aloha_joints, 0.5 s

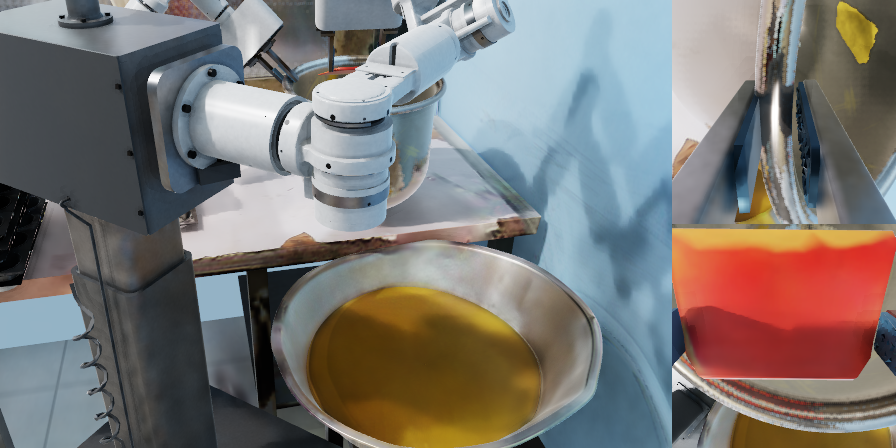R joints -1 91 57 -60 50 114 4, 527 -106 368, 29 24 -93, 63 -77 0, 85. L joints -145 -99 117 -87 -43 94 -74, 569 78 291, 28 -66 -70, 27 -65 71, 13. Camera -578 -712 741, 74 44 -51, 51 -86 0
[-2.526, -1.727, 2.047, -1.519, -0.749, 1.644, -1.291, 0.14, -0.010, 1.595, 0.987, -1.054, 0.877, 1.988, 0.075, 0.90]

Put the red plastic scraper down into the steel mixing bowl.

[-2.526, -1.727, 2.047, -1.519, -0.749, 1.644, -1.291, 0.00, -0.059, 1.632, 1.030, -0.932, 0.772, 1.875, 0.053, 0.48]
